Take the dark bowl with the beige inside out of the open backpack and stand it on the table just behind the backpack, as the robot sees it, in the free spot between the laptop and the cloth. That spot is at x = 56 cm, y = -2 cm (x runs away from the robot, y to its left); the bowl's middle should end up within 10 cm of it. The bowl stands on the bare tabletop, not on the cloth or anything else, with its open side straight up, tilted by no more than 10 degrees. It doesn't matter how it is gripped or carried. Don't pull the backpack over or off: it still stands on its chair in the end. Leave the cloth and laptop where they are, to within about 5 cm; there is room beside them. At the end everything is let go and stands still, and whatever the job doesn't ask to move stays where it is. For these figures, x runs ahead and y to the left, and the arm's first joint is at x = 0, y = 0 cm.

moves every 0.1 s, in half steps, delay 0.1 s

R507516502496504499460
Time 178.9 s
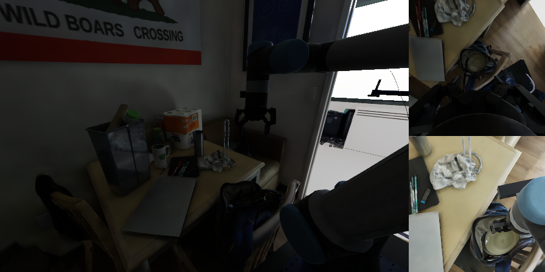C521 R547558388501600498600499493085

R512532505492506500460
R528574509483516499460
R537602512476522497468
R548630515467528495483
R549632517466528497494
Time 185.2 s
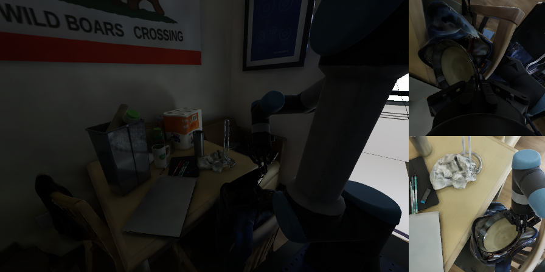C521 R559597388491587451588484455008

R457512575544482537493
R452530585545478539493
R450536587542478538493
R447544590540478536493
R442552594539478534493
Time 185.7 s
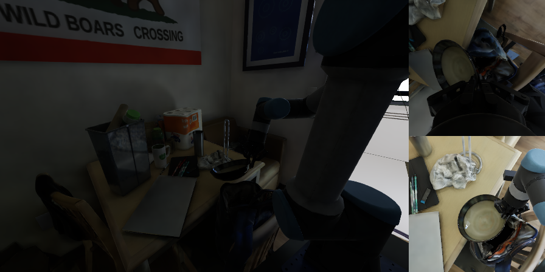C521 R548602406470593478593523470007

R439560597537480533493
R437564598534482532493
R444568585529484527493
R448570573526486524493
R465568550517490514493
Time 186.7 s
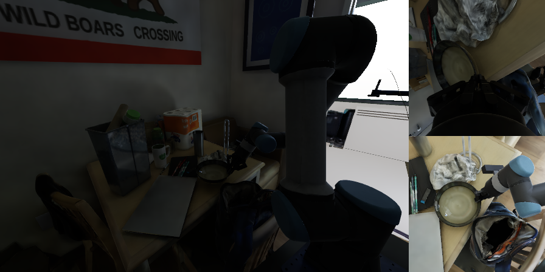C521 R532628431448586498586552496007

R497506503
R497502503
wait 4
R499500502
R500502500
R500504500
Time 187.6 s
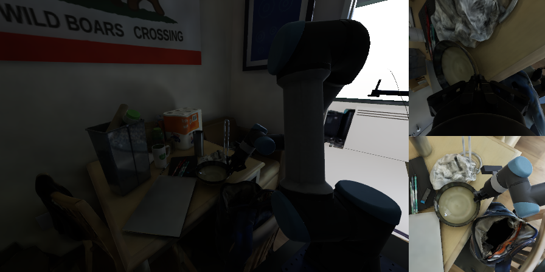C521 R532630432448585498585552497007

R500506500
R500508500
R500508500
R500506500
R499506498
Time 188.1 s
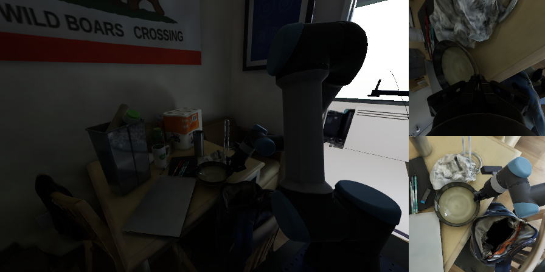C521 R532631432448585499585552497007

R499506498
R499508498
R499508498
R499508498
R499506498
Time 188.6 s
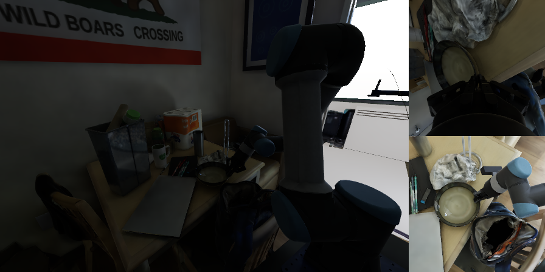C521 R531632432448585499585552497007

R501508498
R501508498
R499508498
R499508498
R500500500
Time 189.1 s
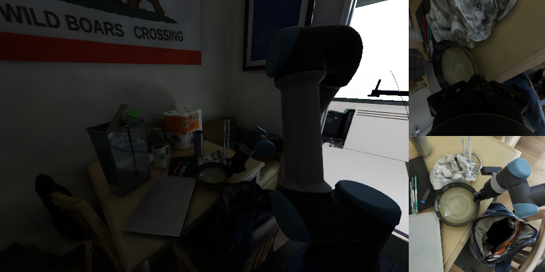C521 R531633432448585499585552497007

R500500500
R502498499
hold
R502500499500500500528
R500500500500500500528
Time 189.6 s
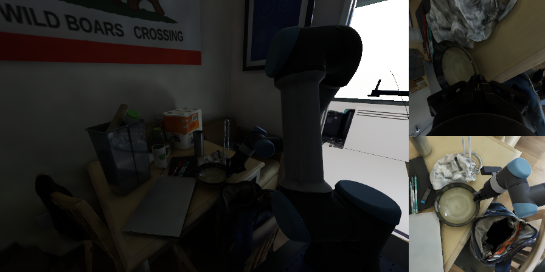C521 R531633432448585498585552497007

R500500500500500500528
R501500498500500500518
R501500498500500500507
hold
hold
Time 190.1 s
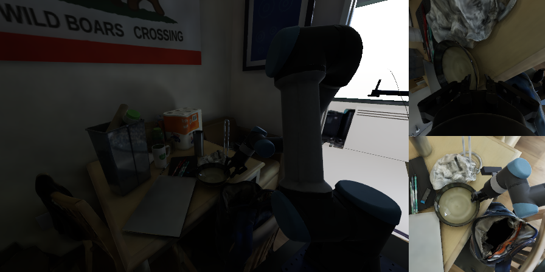C521 R531633432448585499585552497035

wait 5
R506488500
R513478500
R525444501
R534420503
R534392503
R530386502
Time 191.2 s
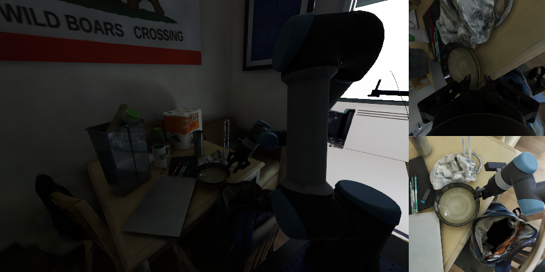C521 R537620432448585498585552496035

R520406503
R513432502
R505470503
R502486501
hold
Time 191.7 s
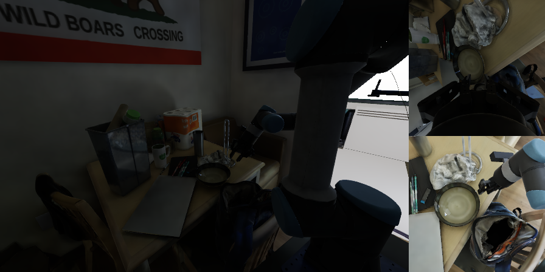C521 R539606432448585498585552497035

hold
hold
hold
hold
hold
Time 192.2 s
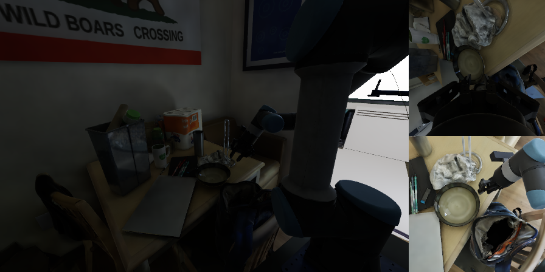C521 R539606432448585499585552497035

hold
hold
hold
hold
hold
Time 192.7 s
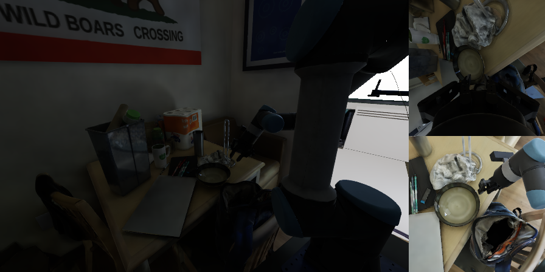C521 R539606432448585499585552497035

hold
hold
hold
hold
hold
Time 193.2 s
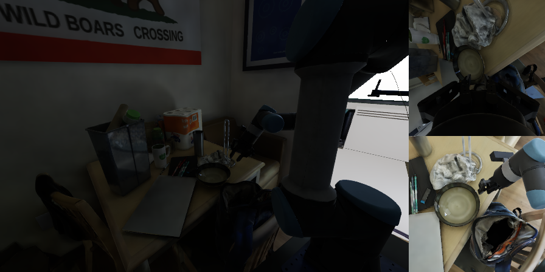C521 R539606432448585499585552497035

done
